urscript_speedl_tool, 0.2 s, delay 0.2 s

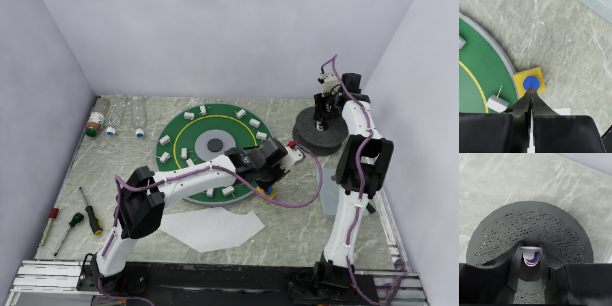R 343 782 681, -21 73 65, 95 -1 32, 26. L 134 766 386, 55 78 31, 50 0 -87, 0. Camera 867, 0 84 54, 100 0 0

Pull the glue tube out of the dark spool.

speedl(in_tool([0.055, -0.001, -0.061, 0.00, 0.30, -0.01]), a=5) # right
rq_move(255) # right
speedl(in_tool([0.000, 0.000, 0.000, 0.00, 0.00, 0.00]), a=5) # left
rq_move(255) # left
